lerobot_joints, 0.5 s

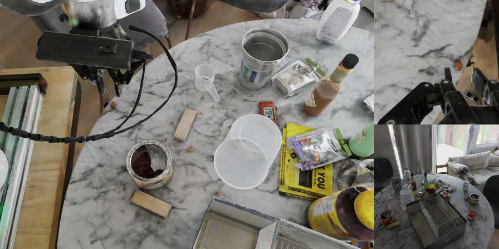R joints 24 -5 9 -163 -14 150 -35, 270 160 62, -6 -20 -98, -99 17 3, 29. Camera 414 -177 549, 3 45 -90, 100 -6 0
{"j1.pos": 24.2, "j2.pos": -4.6, "j3.pos": 9.4, "j4.pos": -163.3, "j5.pos": -13.7, "j6.pos": 149.9, "j7.pos": -35.0, "grip.pos": 35}

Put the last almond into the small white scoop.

{"j1.pos": 24.0, "j2.pos": -5.3, "j3.pos": 9.7, "j4.pos": -165.7, "j5.pos": -16.8, "j6.pos": 153.4, "j7.pos": -33.2, "grip.pos": 35}
